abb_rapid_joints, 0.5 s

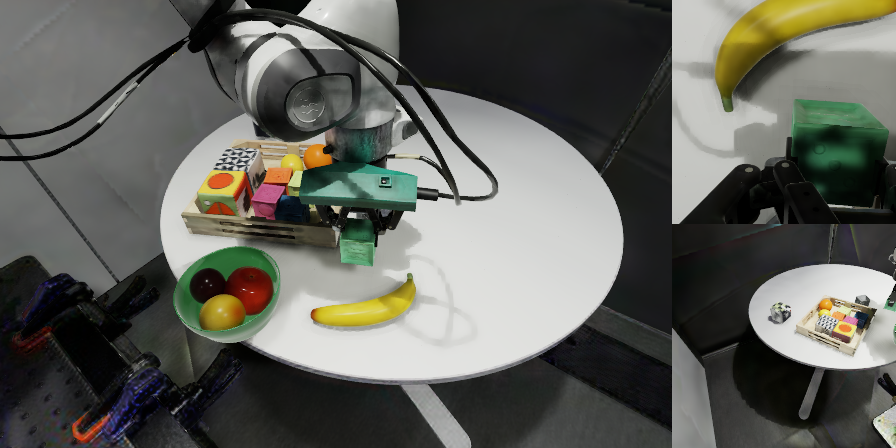R joints -12 33 -7 -121 4 154 -48, 541 -189 82, -1 -2 -100, -47 88 -1, 48. Camera 214 -417 498, 55 47 -69, 62 -79 -4
MoveAbsJ [-12.2,33.0,-6.5,-120.9,3.9,153.9,-48.1], vmax, fine, tool0;
g_MoveTo 48.0;

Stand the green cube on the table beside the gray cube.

MoveAbsJ [-14.4,35.1,-4.8,-120.2,6.0,155.4,-49.8], vmax, fine, tool0;
g_MoveTo 7.5;
